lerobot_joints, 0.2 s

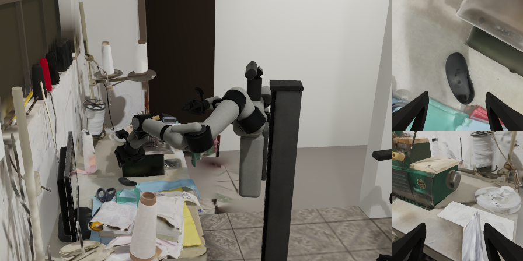R joints 42 65 63 -91 69 3 -83, 393 -508 146, 73 68 -7, 69 -73 0, 61. L joints -53 55 -46 -111 63 59 -11, 535 135 106, 35 -38 -86, -71 -70 2, 61. Torso joints 528. Base. Camera 18 1675 834, 14 -93 -34, -99 -15 0
{"right_j1.pos": 41.7, "right_j2.pos": 64.9, "right_j3.pos": 62.9, "right_j4.pos": -91.0, "right_j5.pos": 69.2, "right_j6.pos": 3.0, "right_j7.pos": -82.5, "right_grip.pos": 67, "left_j1.pos": -53.5, "left_j2.pos": 55.4, "left_j3.pos": -46.3, "left_j4.pos": -111.3, "left_j5.pos": 63.3, "left_j6.pos": 58.8, "left_j7.pos": -10.7, "left_grip.pos": 68, "t1.pos": 527.9, "forward.pos": 0.0, "left.pos": 0.0, "turn_left.pos": 0.0}

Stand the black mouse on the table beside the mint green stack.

{"right_j1.pos": 41.7, "right_j2.pos": 64.9, "right_j3.pos": 62.9, "right_j4.pos": -91.0, "right_j5.pos": 69.2, "right_j6.pos": 3.0, "right_j7.pos": -82.5, "right_grip.pos": 68, "left_j1.pos": -53.7, "left_j2.pos": 55.8, "left_j3.pos": -46.2, "left_j4.pos": -111.3, "left_j5.pos": 63.1, "left_j6.pos": 58.8, "left_j7.pos": -11.2, "left_grip.pos": 69, "t1.pos": 527.9, "forward.pos": -0.1, "left.pos": 0.0, "turn_left.pos": 0.0}
